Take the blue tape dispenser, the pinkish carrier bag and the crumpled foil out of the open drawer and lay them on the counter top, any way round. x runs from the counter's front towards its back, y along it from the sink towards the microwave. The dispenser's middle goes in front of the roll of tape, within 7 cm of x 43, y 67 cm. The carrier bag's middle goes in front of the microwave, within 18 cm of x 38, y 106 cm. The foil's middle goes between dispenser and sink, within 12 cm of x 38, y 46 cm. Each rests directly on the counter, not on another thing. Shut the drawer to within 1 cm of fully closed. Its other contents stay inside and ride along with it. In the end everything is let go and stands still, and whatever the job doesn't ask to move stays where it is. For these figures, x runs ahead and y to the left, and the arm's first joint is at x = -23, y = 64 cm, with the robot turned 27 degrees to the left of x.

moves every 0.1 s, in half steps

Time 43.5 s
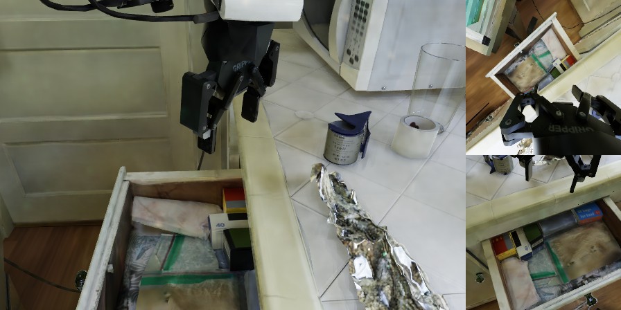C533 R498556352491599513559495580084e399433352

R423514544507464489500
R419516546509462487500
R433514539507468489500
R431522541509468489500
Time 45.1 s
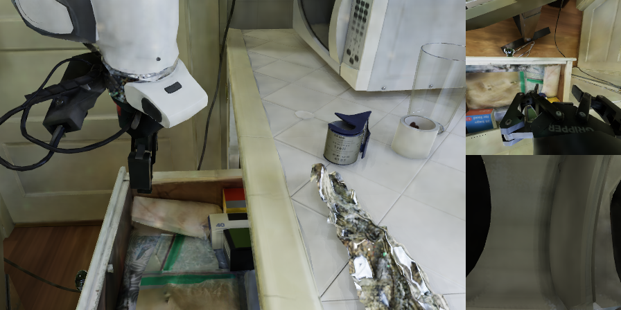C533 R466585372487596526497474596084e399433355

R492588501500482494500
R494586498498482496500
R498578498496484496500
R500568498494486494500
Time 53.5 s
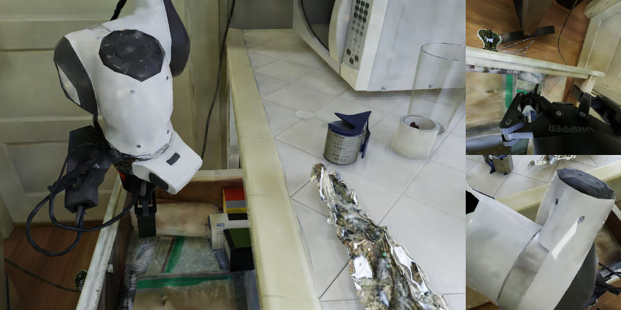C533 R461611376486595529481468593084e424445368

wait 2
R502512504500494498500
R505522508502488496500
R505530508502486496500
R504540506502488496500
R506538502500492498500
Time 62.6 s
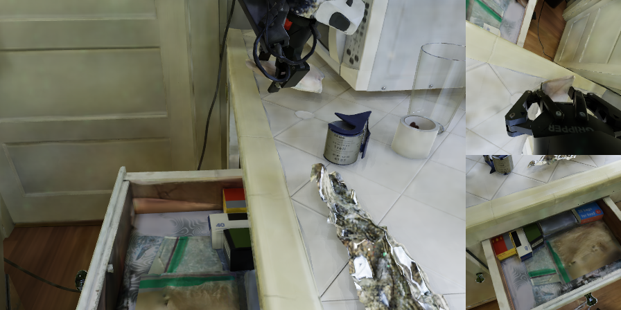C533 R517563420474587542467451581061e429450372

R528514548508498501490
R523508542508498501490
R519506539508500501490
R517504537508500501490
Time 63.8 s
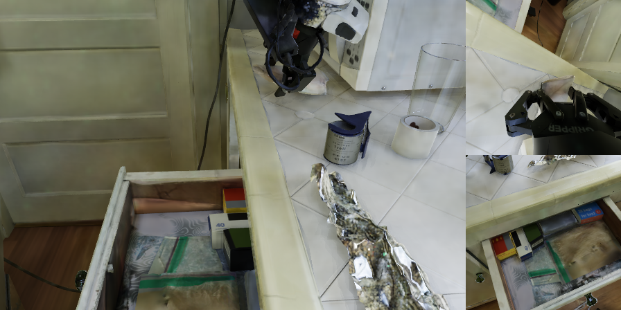C533 R521567425474587543466450580061e434455375

R506504524506500502490
R505504520506500502490
R503504514
R500504506
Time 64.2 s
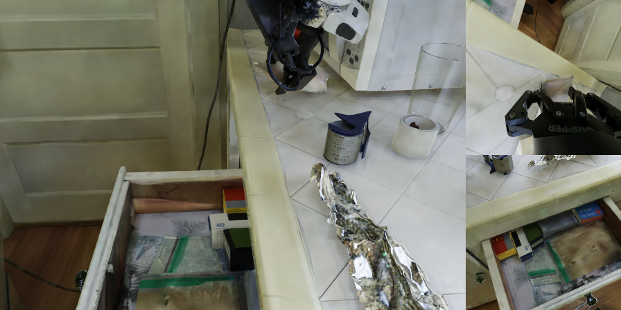C533 R522567428474585545466448579061e435456375

R500504502
R498504498
R498504498
R498504498
R498504498
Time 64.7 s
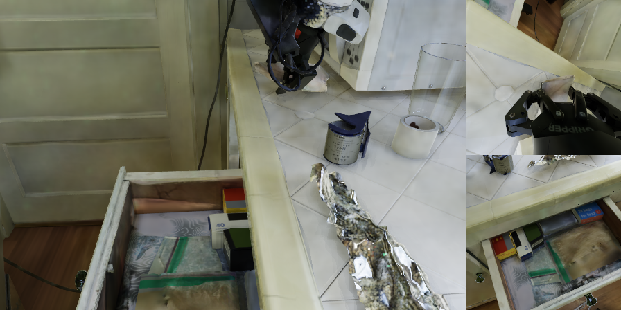C533 R522567428473585545467448579061e435456375

R498504498500500500527
R498504498500500500527
R505484488500500500527
R510464477500500500526
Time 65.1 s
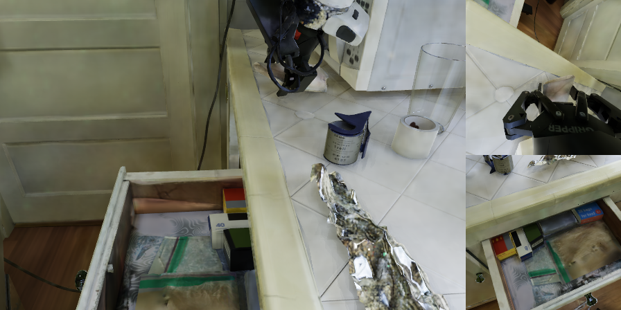C533 R522568428473585545467448579070e435456375

R511440463498500500518
R511422453498500498509
R494426446494502496500
R474434442490504497500
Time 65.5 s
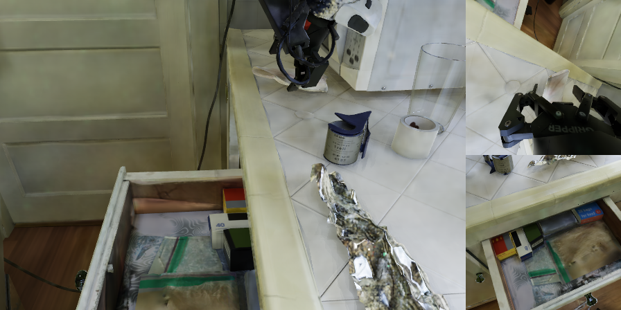C533 R525561423473585546468447578088e434455373

R443454440484508495500
R415472438480510495500
R420480448482510495500
R410488449481510491500
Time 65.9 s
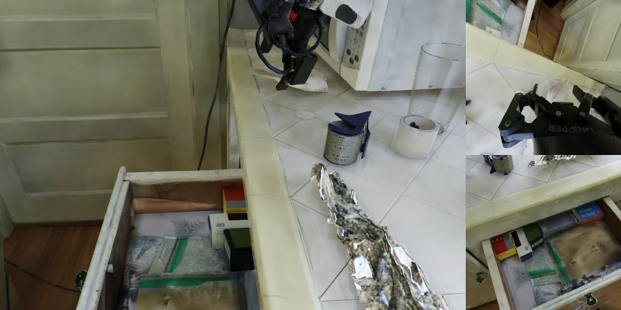C533 R518560417475587542470452582088e428449370

R406492447479512490500
R397498441477514490500
R414492452481510491500
R412492450483510491500
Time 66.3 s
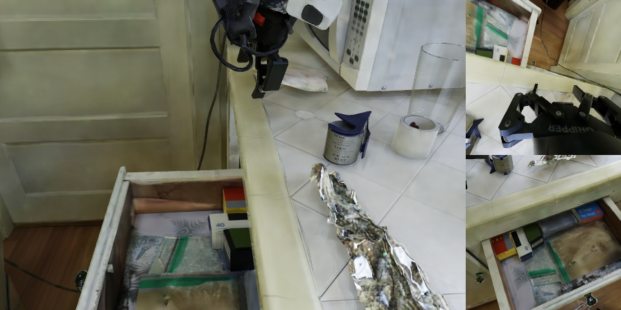C533 R507562412478591536473459587088e419443368

R410494447481512491500
R403500441479512492500
R418496452483510491500
R416496454485510491500
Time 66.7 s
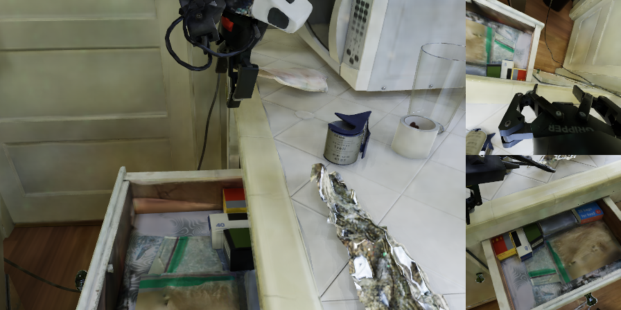C533 R496565407480593530477466591088e412438365

R414500452483510491500
R408506447481510491500
R425502457485508491500
R423504458487508493500
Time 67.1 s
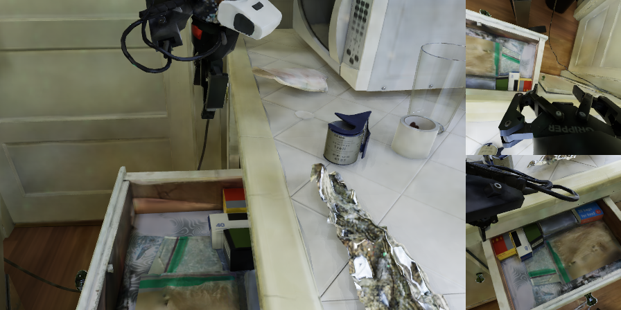C533 R486568401481595524481473594088e405435362

R419508456487508493500
R412514450485508493500
R429508461487506493500
R427508463487506493500
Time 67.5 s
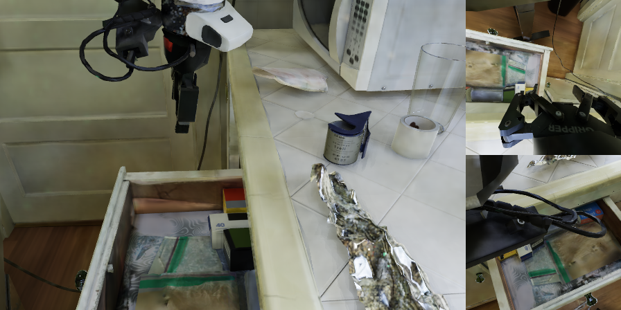C533 R476573395481596518484479596088e400433360

R423512464488506495500
R415518460486506495500
R431512467490506495500
R429514467490506495500
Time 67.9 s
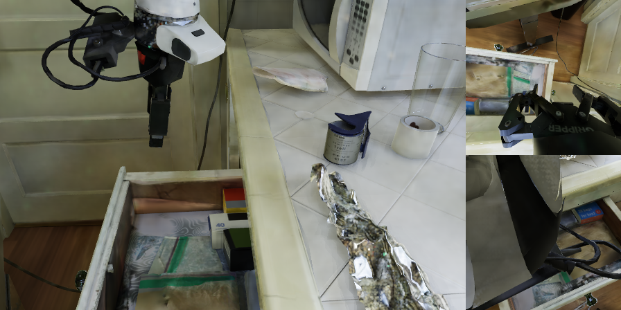C533 R467577391479597513487484598088e397432358

R427516465490506495500
R419522460488506495500
R435514467489504493500
R435516465489504493500
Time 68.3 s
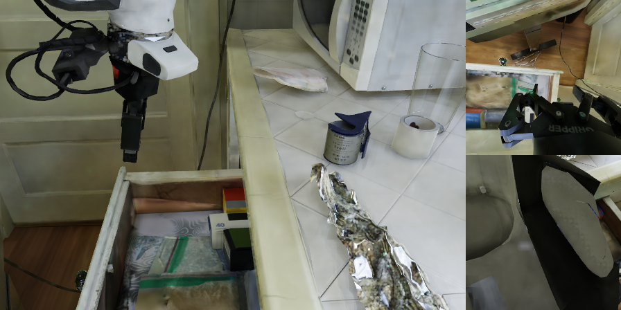C533 R456582386478597508490490599088e394432357

R433520463489506493500
R427526457487506493500
R424538455487506493500
R428546455489506491500
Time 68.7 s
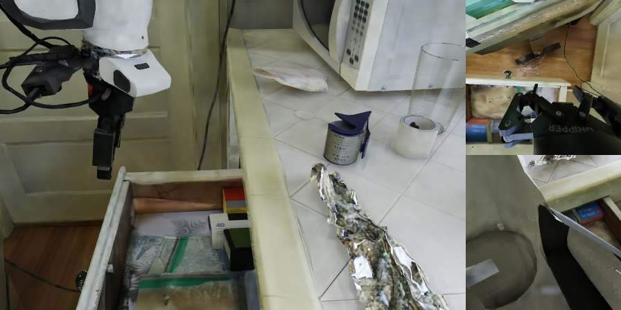C533 R446588381477597502493496600088e393432356

R445538464491504491500
R459552467493502488500
R474564470495502486500
R486578473497502484500
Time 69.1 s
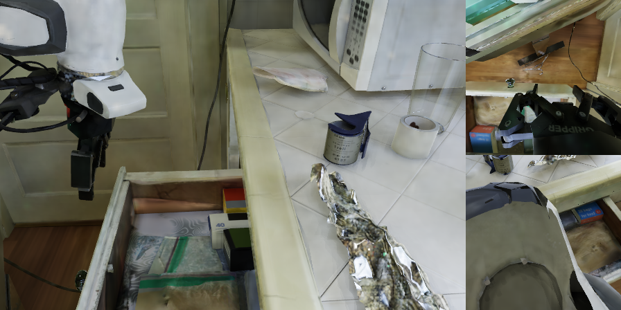C533 R440596377481598500495499600088e397433359

R496584476497500484500
R515576481499498484500
R533564484499494482500
R563544485498494476500
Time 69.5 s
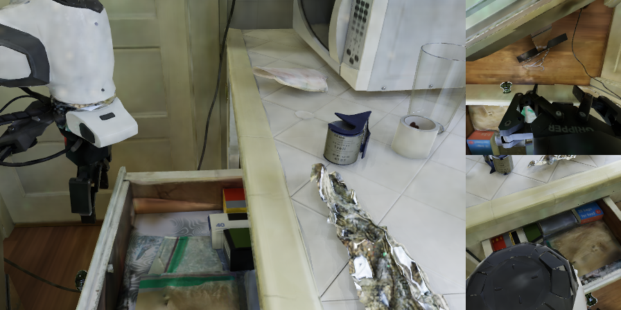C533 R440605375488599500497499600088e409437367

R587528485500496472500
R573514489500496476500
R587506489500498474500
R604502490502498470500
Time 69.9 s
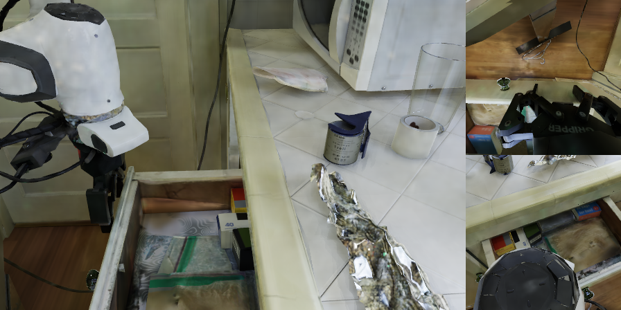C533 R450610374498600500495500600088e420442367

R606500490502498470500
R616502489502498468500
R622504489500498470500
R616502489500496472500
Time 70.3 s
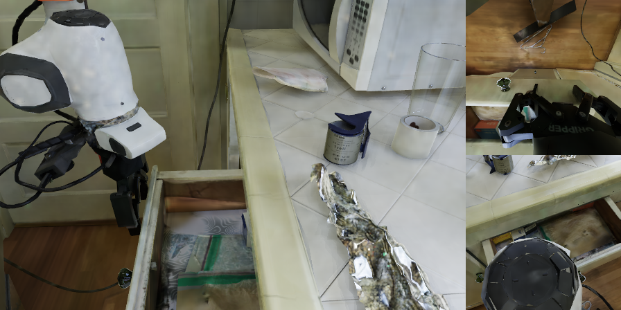C533 R462611374510600501496499600088e427447364

R618504489500496472500
R622504489500496470500
R613504488500496472500
R617504487500496472500
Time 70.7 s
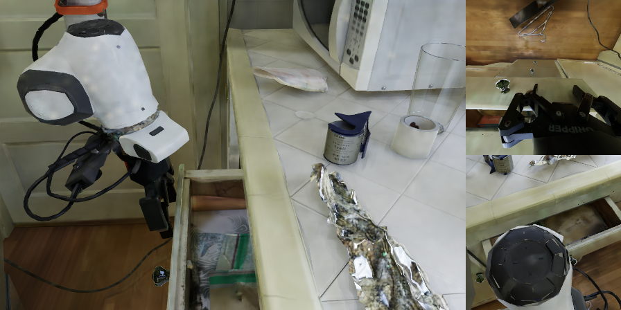C533 R474613374519598502496499600088e433451363

R621504485498496472500
R615502485498496472500
R619500487498496472500
R621500487498496472500
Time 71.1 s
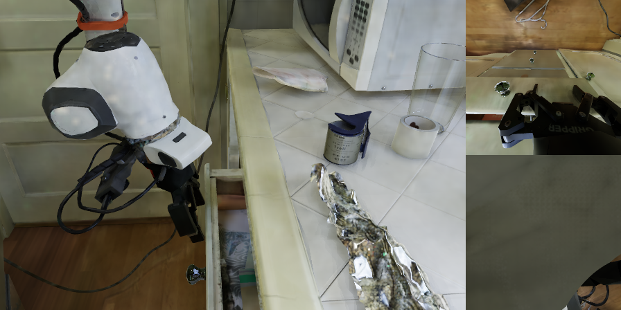C533 R487615374528596502497499600088e439457362

R599496487498496478500
R593494487499496480500
R585490490497494482500
R582486492497494484500
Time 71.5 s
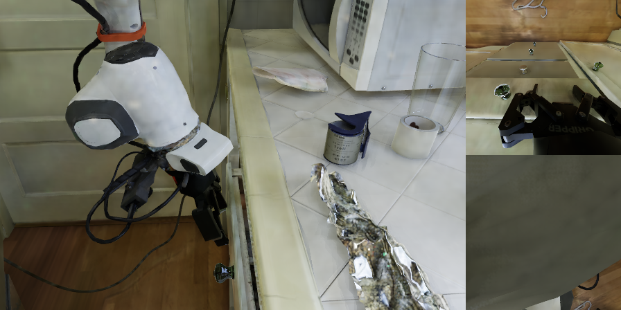C533 R497617373534594503497498600088e443461361

R578484492497494484500
R562482491497494486500
R547482490497494488500
R533482491495494490500
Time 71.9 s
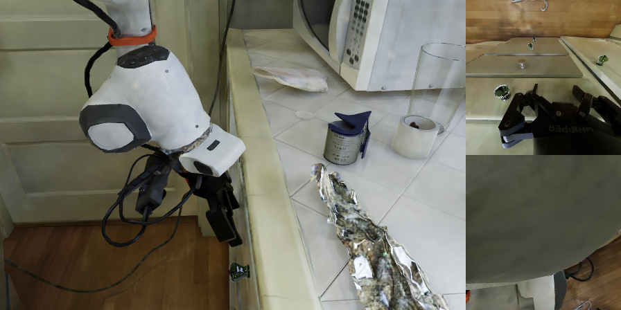C533 R503617373536593503497498600088e445464361

R531480492495494490500e497496508
R513474491495494492500
R495468490496494494500
R469456488498496498500
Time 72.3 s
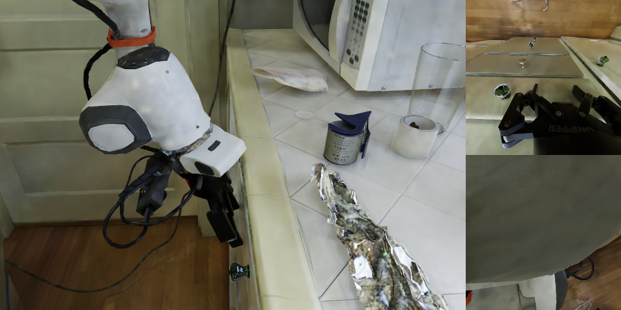C533 R503617373537593503496499600088e445464361

R449444490498498500500
R443442490498498502500e444436508
R429430491498498506500
R417422494499498510500
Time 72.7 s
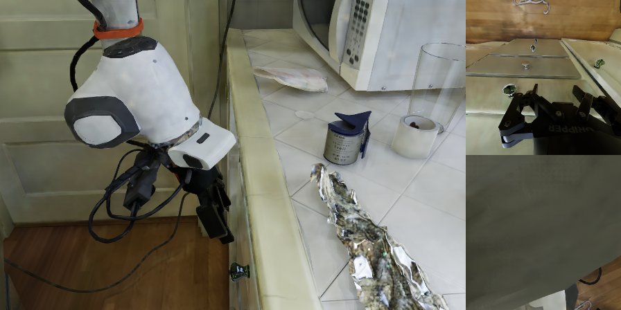C533 R498613372536593502495500600088e441459361

R419426496499498512500
R426428498499498510500
R444444496499500508500
R458458495
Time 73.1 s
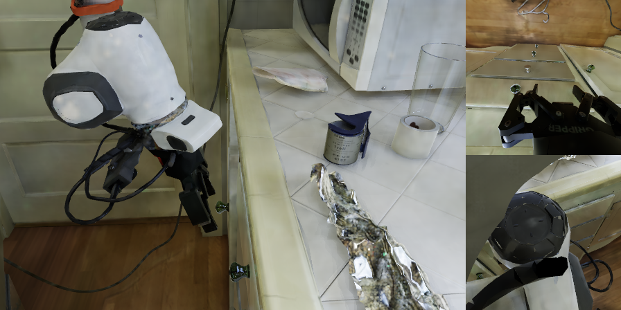C533 R492607372532595502494500600088e433451362

R468470496
R474478496
R476480496
R476480498
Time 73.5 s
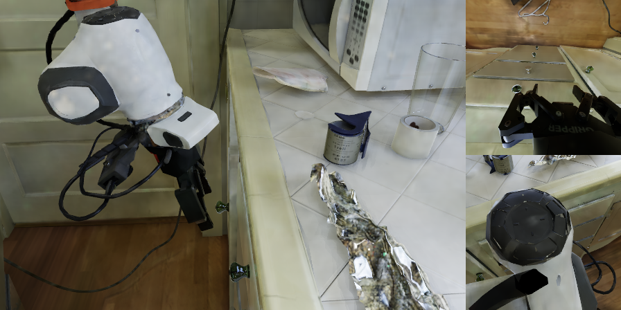C533 R490606371531595502494500600088e431449362

R480480499
R486484501
R494488500
R498496498
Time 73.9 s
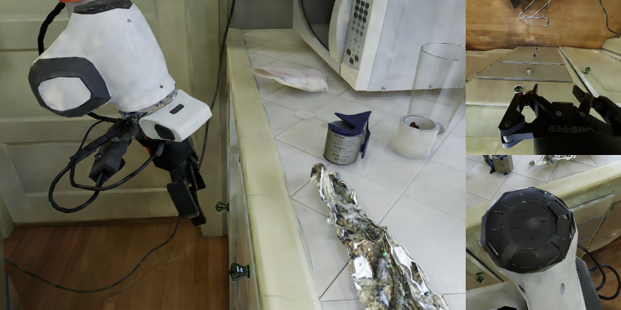C533 R488603372530595502495500600088e428447363

hold
R504506498
R504506500
R504506500
R504506500
R504506500
R504506500
R504506500
R504506500
R504504502
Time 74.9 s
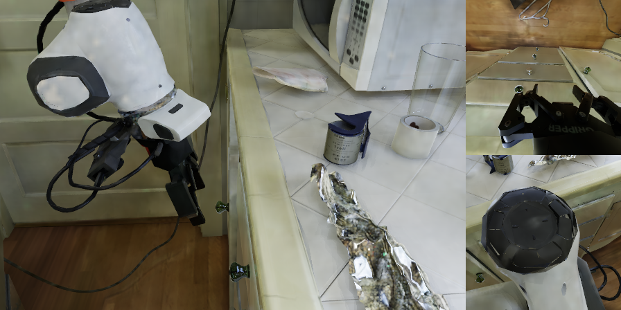C533 R488603371530595502495500600088e428447363

R504504500
R504502500
hold
hold
